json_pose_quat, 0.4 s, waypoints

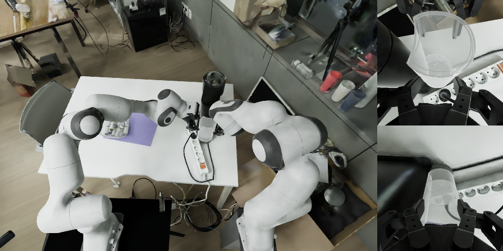R 500 -217 194, 24 37 -90, -96 24 -16, 55. L 522 -113 200, 1 -53 -85, -97 21 -15, 55. Camera -184 -35 1302, 53 -2 -84, -3 -100 0
{"right": {"position": [0.500, -0.217, 0.194], "rotation": [0.217, -0.613, 0.757, 0.071], "gripper": 0.055}, "left": {"position": [0.522, -0.113, 0.200], "rotation": [0.162, 0.587, -0.761, 0.222], "gripper": 0.055}}

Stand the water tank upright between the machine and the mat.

{"right": {"position": [0.499, -0.180, 0.246], "rotation": [0.210, -0.621, 0.747, 0.110]}, "left": {"position": [0.504, -0.142, 0.247], "rotation": [0.195, 0.585, -0.756, 0.220]}}
